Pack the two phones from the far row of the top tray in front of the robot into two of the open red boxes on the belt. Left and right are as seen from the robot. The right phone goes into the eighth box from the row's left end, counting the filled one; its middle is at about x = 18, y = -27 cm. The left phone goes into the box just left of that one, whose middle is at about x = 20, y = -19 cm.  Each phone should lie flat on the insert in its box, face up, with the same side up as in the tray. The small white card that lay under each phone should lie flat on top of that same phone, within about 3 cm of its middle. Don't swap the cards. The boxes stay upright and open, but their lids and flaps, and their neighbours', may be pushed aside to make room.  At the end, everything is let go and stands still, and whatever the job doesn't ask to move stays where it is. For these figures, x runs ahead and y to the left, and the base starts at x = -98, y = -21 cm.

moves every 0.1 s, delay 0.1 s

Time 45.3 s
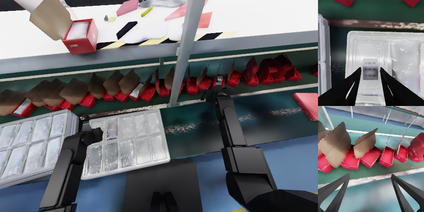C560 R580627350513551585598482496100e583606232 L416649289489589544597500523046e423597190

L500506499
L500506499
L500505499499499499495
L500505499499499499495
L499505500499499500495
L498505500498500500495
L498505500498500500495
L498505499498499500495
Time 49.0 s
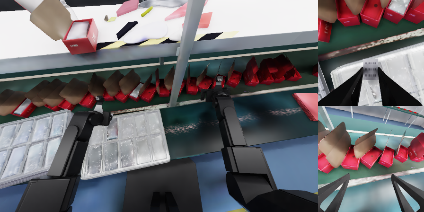C560 R580627350513551585598482496100e583606232 L431638310505590543599500489035e416598212

L512499531500512501500
L512499531500512501500
L511499532500513501500
L511499532500512501500
L510499532500510501500
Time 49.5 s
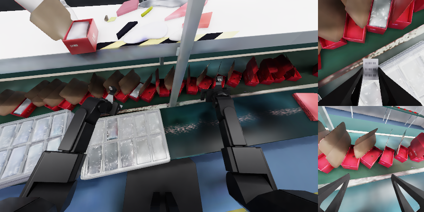C560 R580627350513551585598482496100e583606232 L441638325515590540594500466035e413598229

L512501532500510501500
L513502533500509500500
L508501522500505500500
L510502522499503500500
L518504526500503499500
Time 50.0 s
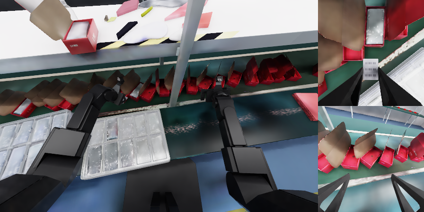C560 R580627350513551585598482496100e583606232 L446638339518591538588502453035e414594246

L524505533500503499500
L515499525
L513502523
L515505526
L522508528
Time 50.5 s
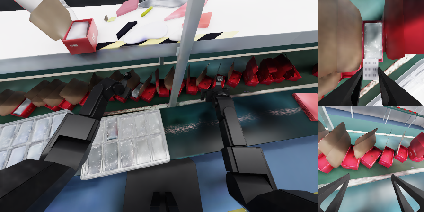C560 R579627350513551585598482496100e583606232 L453640351520591537586502450035e419593259

L517500523
L510502519
L507507516
L509507514
L508505513
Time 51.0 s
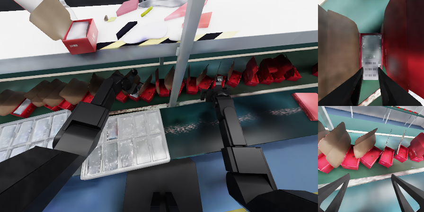C560 R580627350513551585598482496100e583606232 L460643361520591537586501450035e426590269

L505505511
L503507507
L503504505
L504502505
L504502507
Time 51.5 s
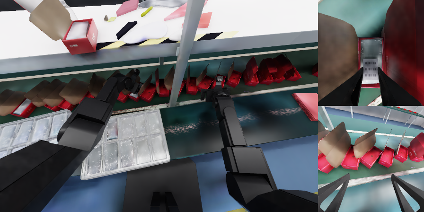C560 R580627350513551585598482496100e583606232 L462646364520591536587501450035e429588273

L504503507
L504503507
L503502505
L502499504
L502497503
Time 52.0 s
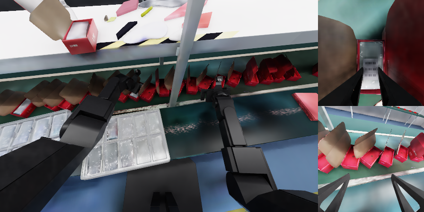C560 R580627350513551585598482496100e583606232 L463649366520591536587501450035e430587276

L502497504
L502496504
L501497503
L501499501
hold
